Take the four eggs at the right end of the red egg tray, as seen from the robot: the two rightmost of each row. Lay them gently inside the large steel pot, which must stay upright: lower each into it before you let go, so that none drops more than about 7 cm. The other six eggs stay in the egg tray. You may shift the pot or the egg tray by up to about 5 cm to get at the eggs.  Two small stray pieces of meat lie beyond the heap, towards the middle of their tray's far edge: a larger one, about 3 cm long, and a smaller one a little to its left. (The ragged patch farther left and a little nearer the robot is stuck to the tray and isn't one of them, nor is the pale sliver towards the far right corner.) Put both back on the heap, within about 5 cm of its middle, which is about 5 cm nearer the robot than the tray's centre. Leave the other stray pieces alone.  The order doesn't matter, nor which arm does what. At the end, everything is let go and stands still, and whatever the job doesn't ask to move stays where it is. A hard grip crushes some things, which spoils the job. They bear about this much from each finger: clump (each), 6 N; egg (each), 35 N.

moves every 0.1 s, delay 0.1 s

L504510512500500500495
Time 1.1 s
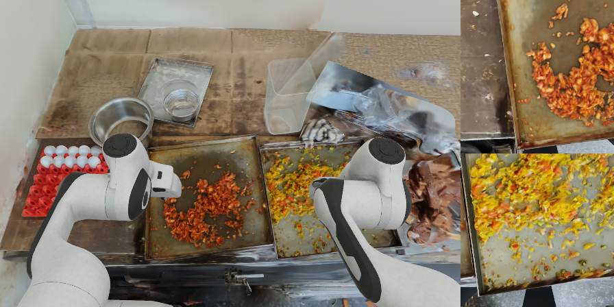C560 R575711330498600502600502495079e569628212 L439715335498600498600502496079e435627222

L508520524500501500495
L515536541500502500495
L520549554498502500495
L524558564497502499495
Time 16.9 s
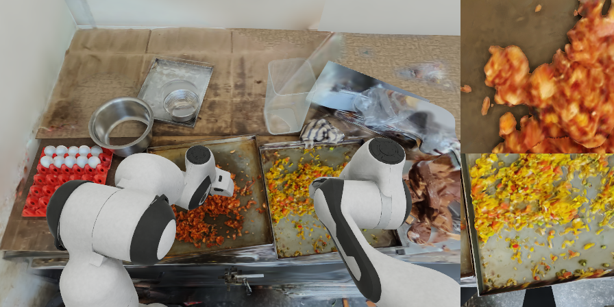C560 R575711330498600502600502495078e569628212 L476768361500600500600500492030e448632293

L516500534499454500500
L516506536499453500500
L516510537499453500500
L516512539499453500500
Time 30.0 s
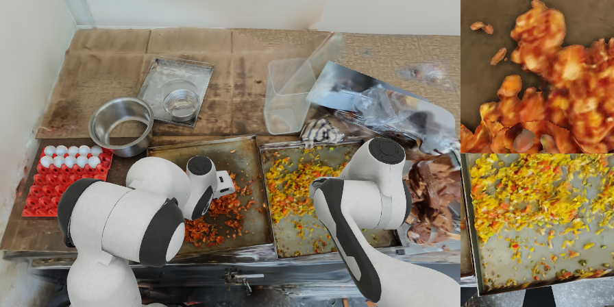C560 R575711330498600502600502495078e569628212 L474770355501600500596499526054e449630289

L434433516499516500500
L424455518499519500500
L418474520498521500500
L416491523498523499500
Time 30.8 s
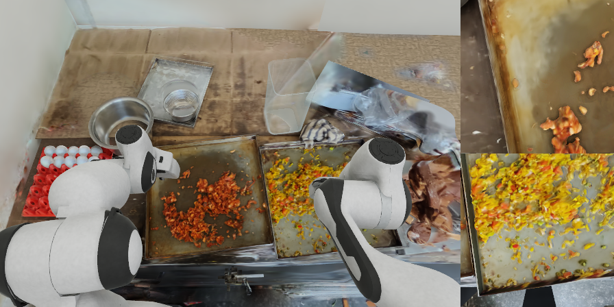C560 R575711330498600502600502495078e569628212 L425750368500600502598501483054e434625279

L417511541497527500500
L416512542497526499500
L415512543496526499500
L414512544496525499500
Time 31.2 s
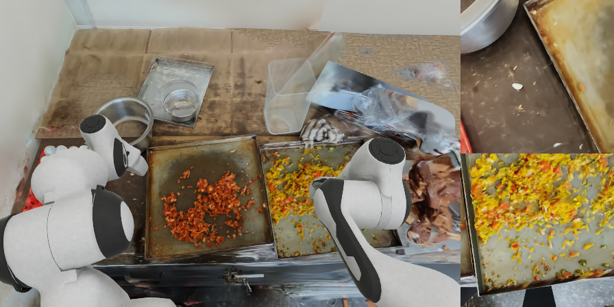C560 R575711330498600502600502495078e569628212 L399750378499600502590502457054e428629288

L413513545497524499500
L413513545497522499500
L413514546497521498500
L420514544497518498500
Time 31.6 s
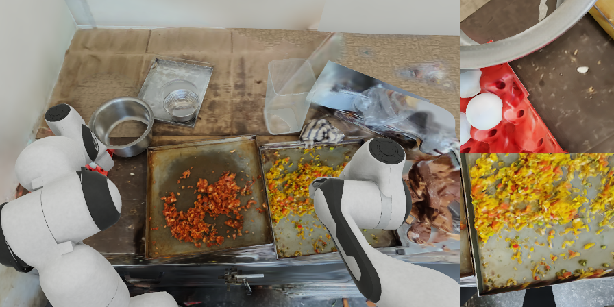C560 R575711330498600502600502495078e569628212 L375751386498600501580502440054e421635297

L426514544498515498500
L452514536498510497500
L475513528499506497500
L493512521499503497500
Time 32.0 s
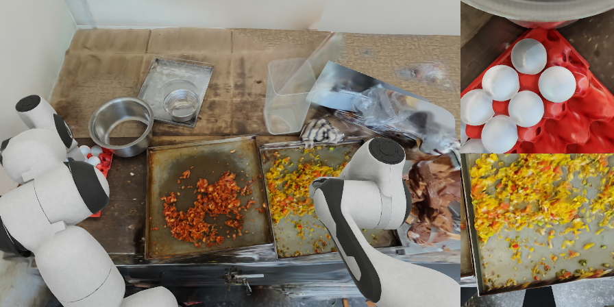C560 R575711330498600502600502495078e569628212 L354752394497600500571502430054e412643305

L502509516499502497500
L503507512499501497500
L502506510
L500505509
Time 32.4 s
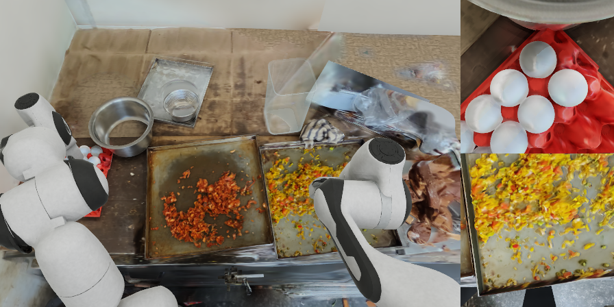C560 R575711330498600502600502495078e569628212 L354753397499600500570500428054e410647307

L500504506
L500503504
hold
hold
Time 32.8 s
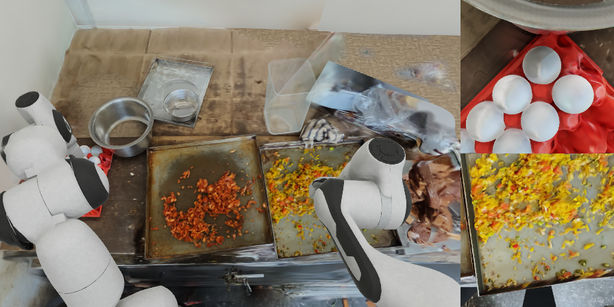C560 R575711330498600502600502495078e569628212 L354755398500600499570499428054e410648309

L501498499
L501498499
L501498498
L501498498
L501498498
L501498498
L501498498
L500498498
L500511498
L499524499500499501500
L499535499
L498544500
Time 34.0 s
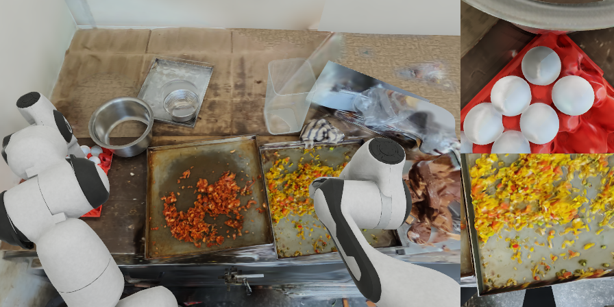C560 R575711330498600502600502495078e569628212 L354756398501600499569498428054e409649309

L497545502
L498543503
L499536502
L499531502
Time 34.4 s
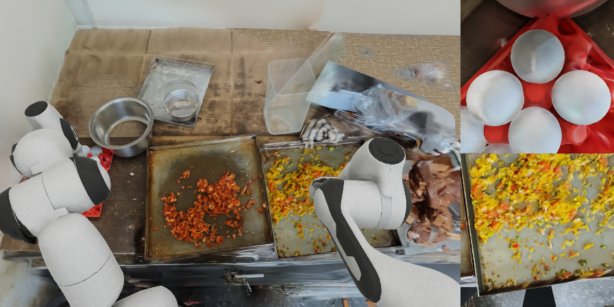C560 R575711330498600502600502495078e569628212 L354767397501600497570497428054e408654313

L500524502
L501521502
L501515503
L500511503
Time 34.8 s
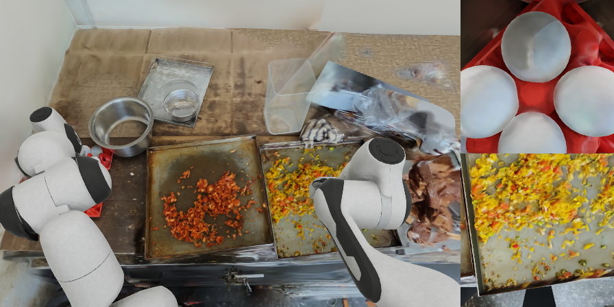C560 R575711330498600502600502495078e569628212 L354774396500600497570497429054e407657314

L500508503
L500507503
L500507503
L500507503
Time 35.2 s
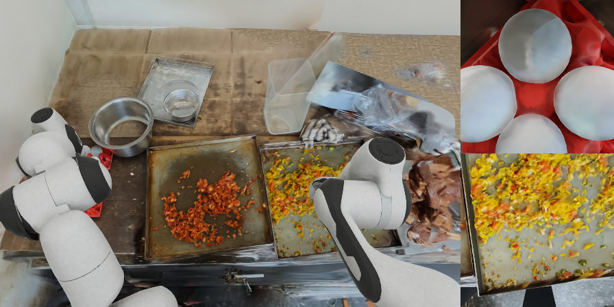C560 R575711330498600502600502495078e569628212 L354774396500600497570498429054e407657315

L500506502
L500505501
L499503500
hold
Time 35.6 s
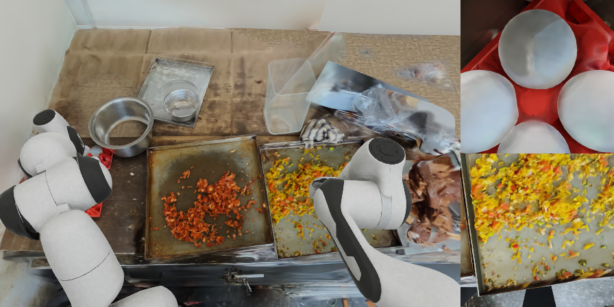C560 R575711330498600502600502495078e569628212 L355776397499600499570500428054e407658315

hold
hold
hold
hold
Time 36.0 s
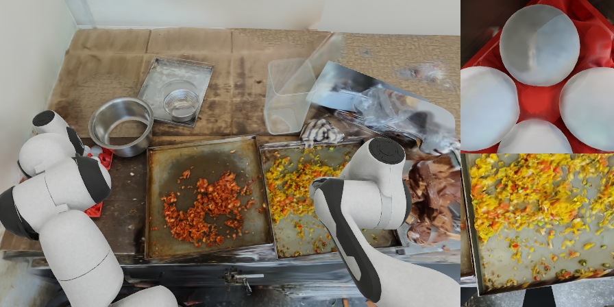C560 R575711330498600502600502495078e569628212 L354776397500600500570500429054e407658315

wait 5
L500498500499499500486
L500498500499499500486
L501498498
L502498497
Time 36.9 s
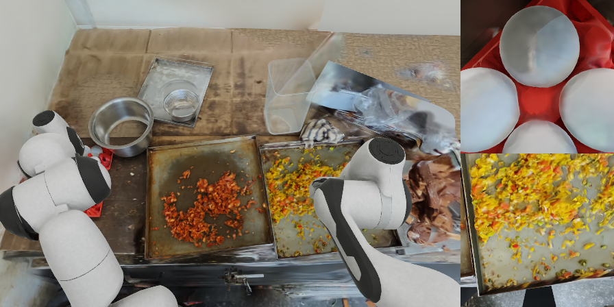C560 R575711330498600502600502495078e569628212 L354776397500600500570500429041e407657315

L503490495
L504482493
L505466492
L506453490
L506436489
